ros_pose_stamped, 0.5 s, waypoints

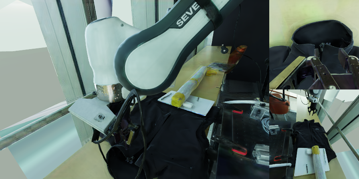R 573 400 148, 0 0 -100, 100 -1 0, 41. Camera 339 608 474, 57 -71 -42, -80 -60 -8
pose: {position: {x: 0.5731, y: 0.3997, z: 0.1477}, orientation: {x: 0.712, y: 0.702, z: -0.003, w: 0.001}}
gripper: {position: 0.0405}

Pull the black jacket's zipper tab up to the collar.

finished: true
